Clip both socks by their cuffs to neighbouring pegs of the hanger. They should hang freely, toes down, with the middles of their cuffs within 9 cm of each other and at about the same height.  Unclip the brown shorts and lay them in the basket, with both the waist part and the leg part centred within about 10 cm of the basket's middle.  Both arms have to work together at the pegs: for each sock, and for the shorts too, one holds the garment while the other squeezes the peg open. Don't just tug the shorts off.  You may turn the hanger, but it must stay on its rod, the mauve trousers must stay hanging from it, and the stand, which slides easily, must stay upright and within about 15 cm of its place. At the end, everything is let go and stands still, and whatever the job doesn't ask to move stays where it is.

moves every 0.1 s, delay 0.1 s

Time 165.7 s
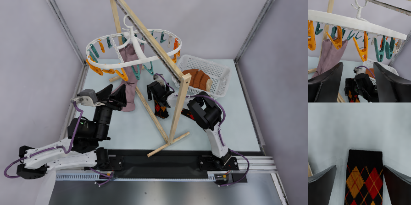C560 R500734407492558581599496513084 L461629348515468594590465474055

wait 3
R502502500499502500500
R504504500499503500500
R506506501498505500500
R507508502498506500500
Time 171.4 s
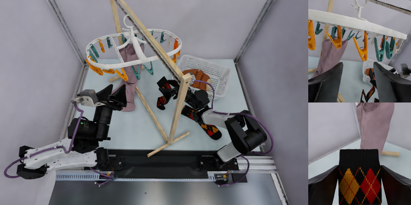C560 R507674382424473559557516581073 L461629348515468594590465474055

R458421435522463514490
R447429443521469511490
R437443449519473509490
R444466467512481505490
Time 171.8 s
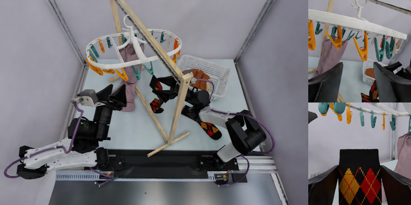C560 R495654366416453526527506596073 L461629348515468594590465474055

R454479481508488503490
R475485491506494502490
R488485494506497502490
R496486495505499502490
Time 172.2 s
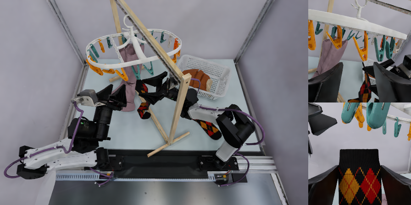C560 R481651360414450513514502599073 L461629348515468594590465474055

R498486496505499502490
R498486496505499502490
R498486496505499502490
R498487496504499502490
